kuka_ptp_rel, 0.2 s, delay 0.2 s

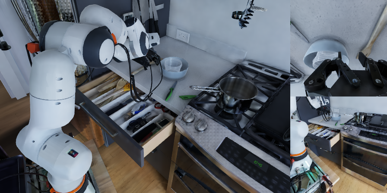R joints 32 20 3 -107 -27 158 41, 624 422 100, 50 16 -85, -26 97 2, 49. Camera 77 -434 720, 37 65 -66, 87 -49 -1

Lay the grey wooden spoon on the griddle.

PTP_REL {A1 2.13, A2 1.61, A3 -0.26, A4 1.91, A5 -0.83, A6 -1.30, A7 2.03}
GRIP(49.1)
